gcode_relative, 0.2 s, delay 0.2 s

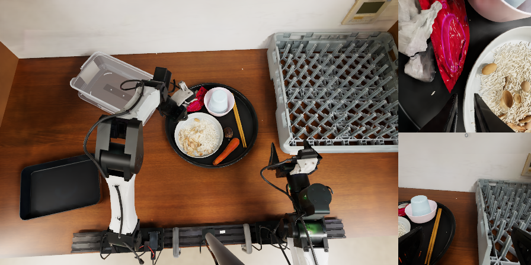R 244 -249 197, 100 3 -7, 3 -100 5, 94. L 431 73 37, 2 -46 -89, -73 -62 30, 19. Camera 26 34 897, 36 -2 -93, -5 -100 0

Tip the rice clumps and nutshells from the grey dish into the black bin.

T2 G91 G1 X0.0 Y0.0 Z0.0 A0.3 B-0.1 C-0.1 S18.7
